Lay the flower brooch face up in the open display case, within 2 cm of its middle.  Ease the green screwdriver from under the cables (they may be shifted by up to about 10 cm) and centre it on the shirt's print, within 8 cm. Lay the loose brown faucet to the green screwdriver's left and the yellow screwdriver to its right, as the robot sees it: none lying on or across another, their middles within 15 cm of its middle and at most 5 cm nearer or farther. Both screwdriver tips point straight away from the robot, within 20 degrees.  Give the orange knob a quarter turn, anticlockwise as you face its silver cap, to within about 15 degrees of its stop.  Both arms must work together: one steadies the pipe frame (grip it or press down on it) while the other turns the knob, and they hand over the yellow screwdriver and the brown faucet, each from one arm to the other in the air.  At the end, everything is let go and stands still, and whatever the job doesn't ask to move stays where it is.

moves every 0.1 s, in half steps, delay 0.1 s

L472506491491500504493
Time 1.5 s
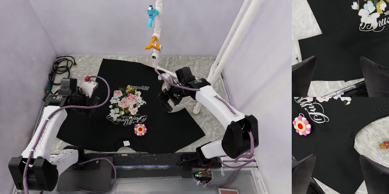C558 R537701365444580522553513584088 L438701357519583552588509453087

L443514482483498506493
L419518473476500509495
L440508479481504507500
L445500481483512506493
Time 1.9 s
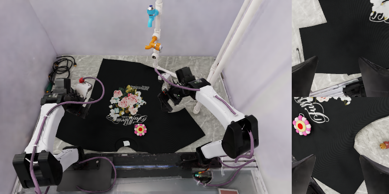C558 R537701365444580522553513584088 L428705353513589544591507458081

L443498482483514506493
L429502480477512508494
L441502483481510507500
L442502480481512507493
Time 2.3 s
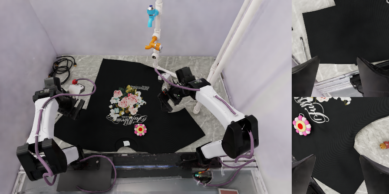C558 R537701365444580522553513584088 L418707350510594534590505458074

L434502477480510509493
L418504474476508511495
L432502481480508509500
L433504478478510510493
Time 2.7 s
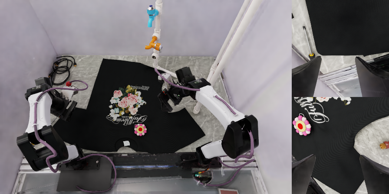C558 R537701365444580522553513584088 L408709347508597523590503457068

L427502476478510510493
L414504471475506512494
L427504476478506510500
L431504475476508511492
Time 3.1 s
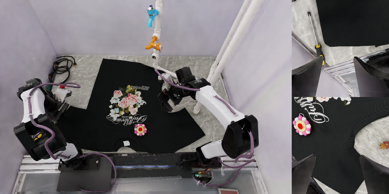C558 R537701365444580522553513584088 L397712343504599512590501457061

L427502475476508511493
L412504472473506513495
L427502475476504511500
L438514476477506508495
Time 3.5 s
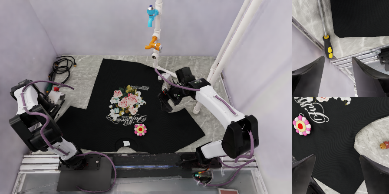C558 R537701365444580522553513584088 L386714340499600501590501456054

L451518479481508507495
L450522483485506507500
L452520487487504506500
L460514494492504506500
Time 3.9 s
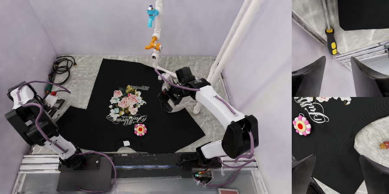C558 R537701365444580522553513584088 L379718336498600491590498455050

L472514497494504505500
L481514502497504503500
L486514502
L491518500
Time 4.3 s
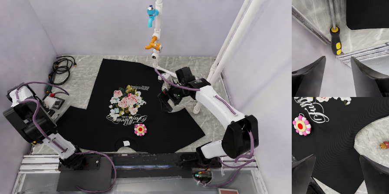C558 R537701365444580522553513584088 L376721336496599489589499455050

L495522494
L498526492
L500524491
L498518492
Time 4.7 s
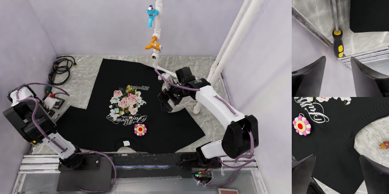C558 R537701365444580522553513584088 L375723336495599490589500455050

L499512494
L498508492
L500508491
L502506490
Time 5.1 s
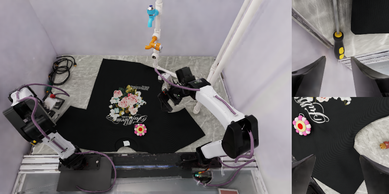C558 R537701365444580522553513584088 L375724337494599490589501455050

L502506490495504498500
L503506492
L504504494
L503502497
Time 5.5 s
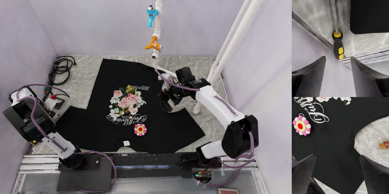C558 R537701365444580522553513584088 L375725336495599489589499454050

hold
hold
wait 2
R471502494501506506500 L500514500503496501500
R440504486500512513500 L498528501503492501500
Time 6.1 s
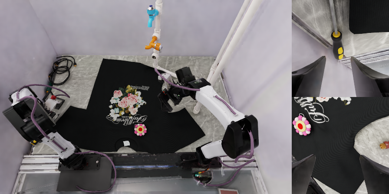C558 R537701365445580523553513584088 L375725335495599488588499453050

R416506481500518520500 L498540501503488501500
R402500479500522524492 L495546503503486501500
R402490488504528529492 L494548505503486503500
R402484497505530531494 L492548506504488505500
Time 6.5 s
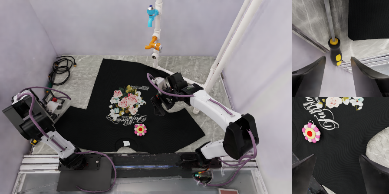C558 R527705360442578522556518581083 L375731334496599487589498455050

R400484498506532532500 L492536506504490505500
R398482499506532532500 L492528506504492505500
R396484500506532532500 L492520506504494505500
R396488500504532533493 L494514505503494503500
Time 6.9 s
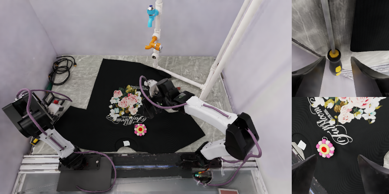C558 R513705356437572529561523575081 L375737334496599487590498457050

R397494501504534531493 L495510504503494503500
R399498501502534532495 L495508503503494501500
R398494499502534532495 L496504502503494501460
R396490500503534534500 L498504501501494502460
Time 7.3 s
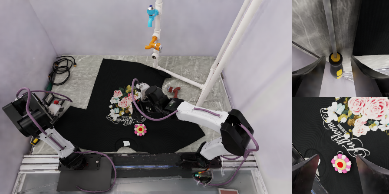C558 R498707353433565536566530569073 L375738335495599488591499458045

R399488501504534533500 L500502500500496500461
R397486501505532535500 L501502502500496500473
R395480502505534535500 L501502502500496500473
R394470505504534538500 L501502502500496500473
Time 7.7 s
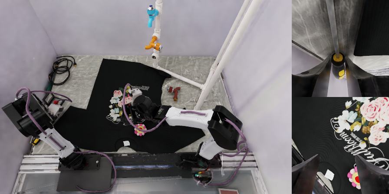C558 R485711349432559543570536562070 L374738335495599488591500458027

R390462505506534541493
R389458503507534543493
R391462502506532541495
R392464499505532540495 L505482506503502501490
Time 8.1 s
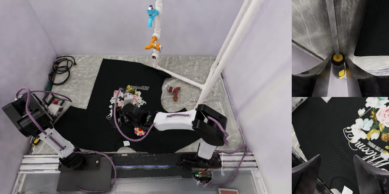C558 R471712346431551551572543554063 L374738335494599488592500460027

R394464499503532540495 L510464513505504502490
R397466497503532540500 L513446518507506506490
R400472507503530536500 L512436521510506507490
R400478518503528534500 L507426525510506508490
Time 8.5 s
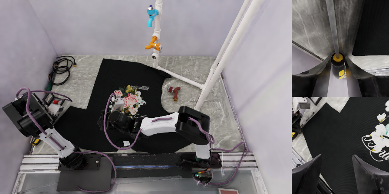C558 R455712344431542559572551547059 L375738334495599487592500460027

R417480525503526530500 L501428526510504508490
R438482533502520523500 L515418524511504506490
R456484534501514517500 L535410519512504503490
R460484534502510514500 L550396517512504501490
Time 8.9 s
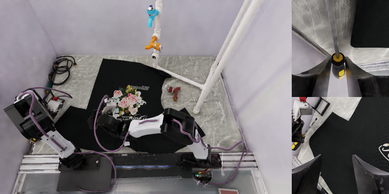C558 R444714346434537565572556541059 L377731337493599489591502459027

R471484529501508513500 L566402523515500493490
R483488521502506510500 L577414528515494484490
R492488517502506508500 L582434526514492478490
R492484512502506510500 L590452533515488471490
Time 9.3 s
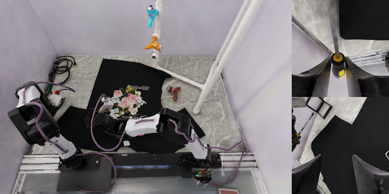C558 R440714348433535566571557541059 L384720341495600494592502460027

R492484510502506510500 L594460542520486467490
R492484510502504510500 L585464545521486470490
R493486510502504508500 L588466552524484467490
R494488507501504506500 L590468556526482466490
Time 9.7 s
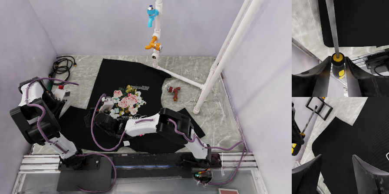C558 R440713349433534566570558541059 L396718345509600499594491466027

R496490506 L582468554525484469490
R500496504 L585468560524484467490
L588468565526482466490
R502504499 L579468565527484468490
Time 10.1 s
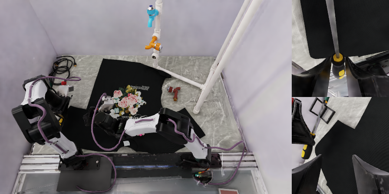C558 R439711350433531568569560540059 L407717351523597506594479474027

R502506499 L583466570530484469490
R502506499 L579462571531484468490
R502506499 L579460571532484470490
R502504499 L564462557528488476490
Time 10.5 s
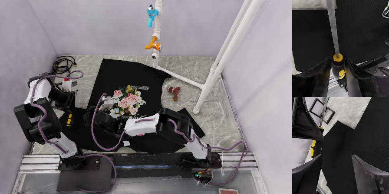C558 R439711350434531568569561540059 L417716358534593515593469481027

R502504499 L556464549527490478490
R501504497 L552464542526492479490
R501504497 L551464538525494482490
R502504499 L547464535523496483490
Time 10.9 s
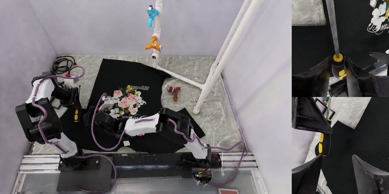C558 R439711350434531568569561540059 L423715364541588523591462486027

R502504499 L541464532524498485490
R502504499 L538464529523498487490
R501504497 L536466525523500487490
R502504499 L536464525524500489490
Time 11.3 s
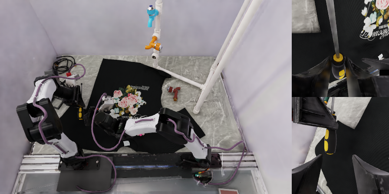C558 R439711350434531568569561540059 L427714367544586527590458489027

R502504499 L534464526524502489490
L531464523522502490490
L526464519521504493490
L522466514519504493490
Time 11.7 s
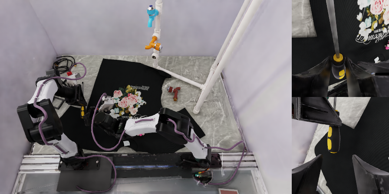C558 R439712350434532568569560540059 L429714369546584530589455490027

L519468513518506496490
L518468511518506496490
L518468511518506496490
L516472510516506497490
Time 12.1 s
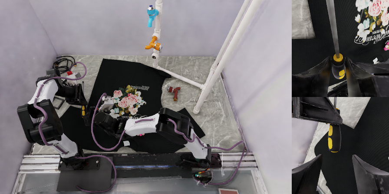C558 R439712350434532568569560540059 L430713369546583532589455489027

L510482507512504497490
L504494505505502497490
hold
L498504501
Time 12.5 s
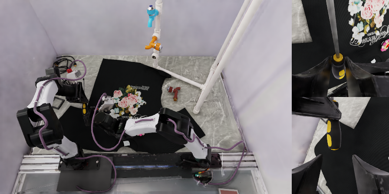C558 R439712350434532568569560540059 L432709370548580536588454485027

L497504499
L497504499
L497504499
L497504499
L497504499
L497504499
L497504499
L497504499
R490496507503500501500
R480494518503500503500
R467500529504500500500
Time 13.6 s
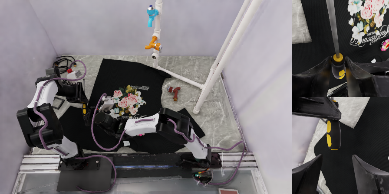C558 R439712350434532568570560539059 L432709370548580536587454484027

R457502535504498500500
R450502541
R453506542504496498500
R459504535503496497500
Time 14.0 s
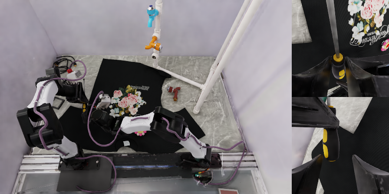C558 R434716356434532568570560539059 L432709370548580536587454484027

R468500526
R478492515
R484488508
R486486504
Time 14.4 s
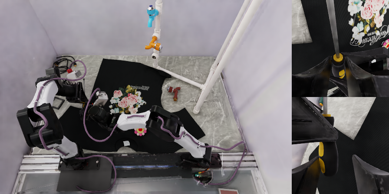C558 R430718360434534568571559539059 L432709370548580536587454484027

R488486503
R490484502505498502460
R490484502505498502460
R494488505504500500460
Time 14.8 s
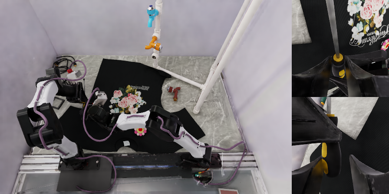C558 R429717359432533566569560541039 L432710370549579536587453484027

R503498512505504496471 L496500500
R503498512505504496471 L496500500
R503498512505504496471 L496500500
R502498510505504496490 L495500498499500503521
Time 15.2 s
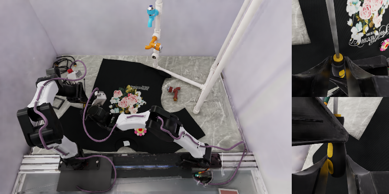C558 R428717359432532566568560541030 L433710371550579536587453483027

R504498509505504496490 L497500497499500503521
R503498507 L497500497499500503520
R496488502
R489478494499498512490 L504496500
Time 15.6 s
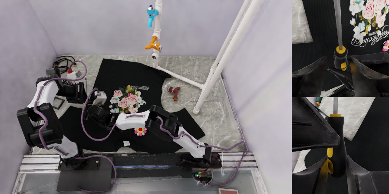C558 R430719361436535568573554541030 L431710370547580536588455484047

R486474489499496512490 L504494500
R487476491499496512490 L505494502
R487476491499496512490 L486470498504500498500
R489476494499498512490 L470446496507500501500
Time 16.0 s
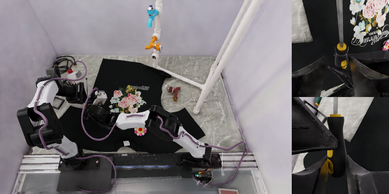C558 R430719362436535569573555540030 L431710370547581535588455484047

R490480493498498510490 L466440498507500501500
R493484494499498507490 L464430488509502500500
R495490494 L469428470504504500500
R497492495 L475434465
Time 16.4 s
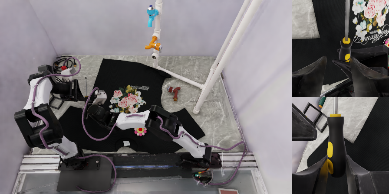C558 R429718362435532569571557541030 L425703370545581537589457485047

R529494500494502492490 L468440469498502501500
R560494505488504484490 L465450472495502503500
R590496509484506474490 L456456472490502502500
R586490509485506476490 L461472478488502503500
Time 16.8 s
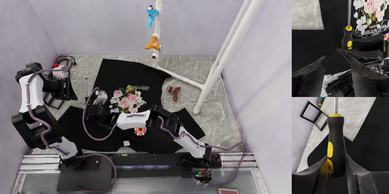C558 R432718360435536567572557539030 L419694366544582538590459485047

R592488517486508475490 L462494493487500510496
R599500518485510472490 L463504511489498518500
R615520511481510463490 L455504527492494526500
R600526507482508466490 L460502527496494524500
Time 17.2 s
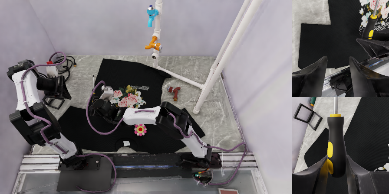C558 R442713363440544567578553534030 L412692366539585535592463487044

R602522506482506466490 L460504534497494526495
R608520505482506466490 L458506542497492528495
R621522504480508461490 L449504552499490531500
R605518504484508466490 L456504549499490527500
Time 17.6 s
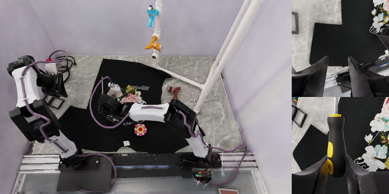C558 R454714364448556565584546528030 L407693369529590533596473489040

R606518506484508466490 L453504550501490530500
R613524505482508462490 L450502554502488532500
R624532506478508457490 L444502561503488536500
R631528508477508455490 L438504566502488539493
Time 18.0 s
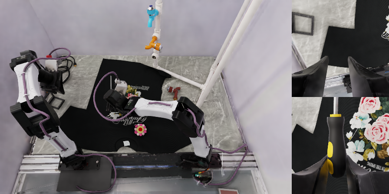C558 R465713367457565563590539522030 L401694375516593532599486491040

R637526510479508455490 L436506567502486539493
R633522507479508455490 L436506567502486539494
R631520503479506455490 L434512566503486540500
R631518501478504453490 L430516568504486542500
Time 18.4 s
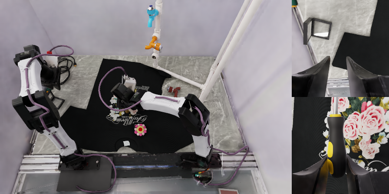C558 R480715371471575559595527513030 L394696382500595530600501494033

R629512502478504453490 L429520566504486542500
R618518503481504458490 L426530569505486544495
R607526503482502462490 L425538572505486544495
R598536499483500464490 L427542571507486543500
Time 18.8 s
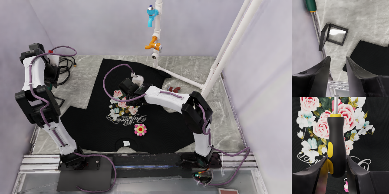C558 R494717374485583553599514506030 L385701389484595527598518497030

R577546491487498471490 L433552569508486541500
R559556486488496475490 L437558564509488538500
R547566478490496478490 L441566558508488536500
R536552483492496482490 L458554543506490528500
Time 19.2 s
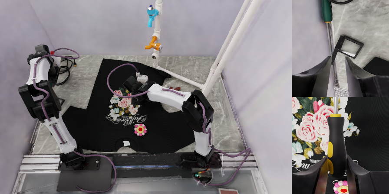C558 R501720376492586551600507504030 L377710396468591526594533500028

R529540487495496485490 L458554543506492523500
R526532490495496485490 L461546544507496519500
R528532489494496483490 L460544547508496518500
R531532486494496483490 L462544542507498515500
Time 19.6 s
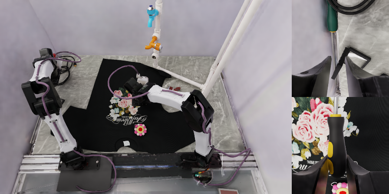C558 R501722376492586551600507504030 L372718401461588525592540502028

R531532486492496482490 L468526535507496515500
R531532486492498484490 L469514534508498512500
R524524491494498487490 L469506534510498511500
R521518493495500489490 L468504535510498508500
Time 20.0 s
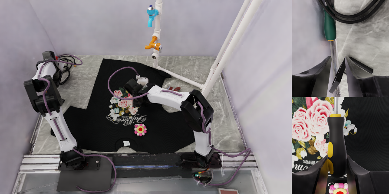C558 R503724374494587549600504506030 L370725403459588525591542500028

R515510495498500492490 L469504534510498508500
R508504498 L470504531510498507500
R505500502 L471502529510498507500
R502498504 L471504529510498507500
